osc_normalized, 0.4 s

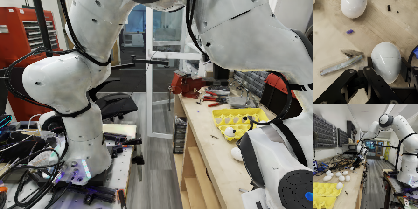R 582 -174 24, 46 45 -77, 70 -71 0, 44. Camera 207 -469 497, 4 89 -44, 100 -4 2

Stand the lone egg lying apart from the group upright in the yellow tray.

[0.017, 0.125, 0.231, -0.198, 0.075, 0.100, 0.31]
